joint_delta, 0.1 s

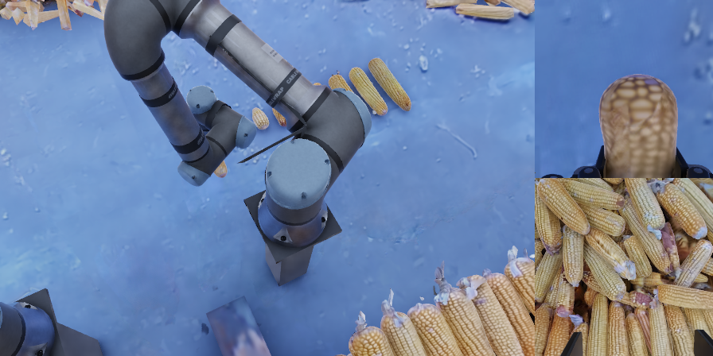R joints -73 -53 -112 -78 82 15, 368 -368 843, 46 -1 -89, 0 -100 1, 87. L joints 118 -159 -130 19 90 29, -386 248 113, 1 1 -100, 2 100 1, 49. Camera 327 82 1410, -40 20 -90, 44 90 0

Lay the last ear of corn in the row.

R500500500500500500501 L496502501499504488460
